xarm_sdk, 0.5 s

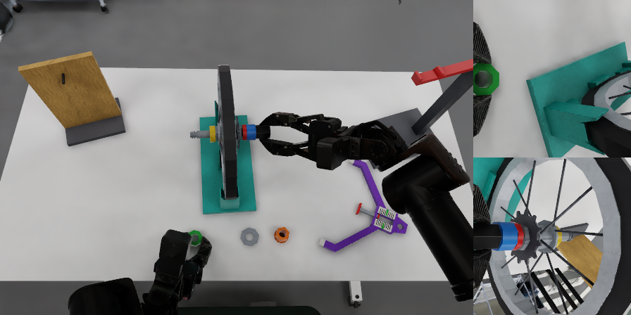R 546 -46 162, 34 83 -45, 75 6 66, 28. L 341 105 16, 69 -16 -70, -23 -97 -1, 34. Camera 154 26 861, 43 -2 -90, 1 -100 3
right.set_servo_cartesian([545.8, -46.0, 162.2, 124.6, -36.9, 135.3])
right.set_gripper_position(253)
left.set_servo_cartesian([340.5, 105.5, 15.6, -179.3, -45.5, -14.0])
left.set_gripper_position(304)

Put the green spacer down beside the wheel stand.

right.set_servo_cartesian([545.8, -46.0, 162.2, 124.8, -36.9, 135.2])
right.set_gripper_position(0)
left.set_servo_cartesian([339.8, 104.6, 15.6, -179.5, -45.3, -13.8])
left.set_gripper_position(432)
